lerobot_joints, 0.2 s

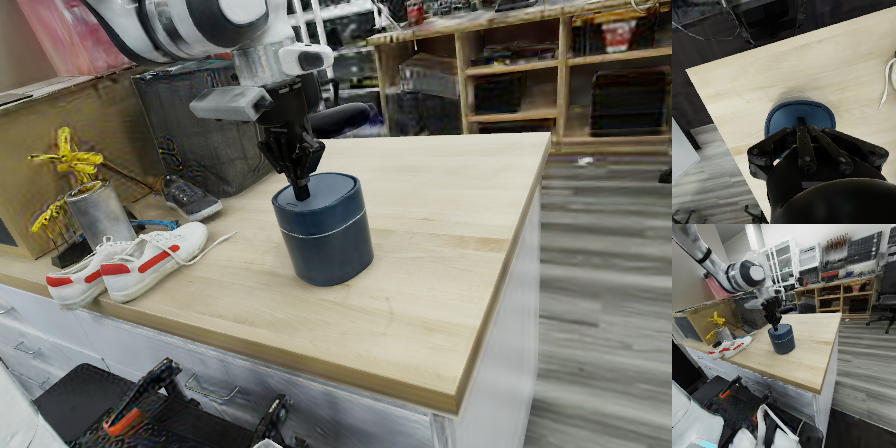R joints -6 0 5 -141 0 140 13, 474 -12 149, -2 0 -100, 27 96 -1, 0. Camera -26 -405 411, 73 50 -46, 46 -86 -21
{"j1.pos": -6.1, "j2.pos": 0.0, "j3.pos": 4.6, "j4.pos": -140.9, "j5.pos": -0.5, "j6.pos": 140.3, "j7.pos": 13.4, "grip.pos": 0}

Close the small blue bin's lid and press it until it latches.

{"j1.pos": -5.9, "j2.pos": -4.6, "j3.pos": 4.8, "j4.pos": -141.4, "j5.pos": 0.3, "j6.pos": 137.2, "j7.pos": 14.8, "grip.pos": 46}
